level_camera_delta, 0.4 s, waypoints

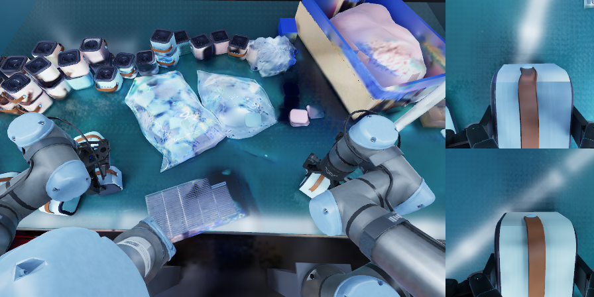R 304 698 232, 0 100 0, 77 0 -64, 71. L -400 699 242, 0 100 0, 25 0 -97, 71. Camera 766, -1 89 45, 100 1 0

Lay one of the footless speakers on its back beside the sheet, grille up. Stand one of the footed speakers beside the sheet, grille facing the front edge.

R499445507492494508473 L507456505493495495474
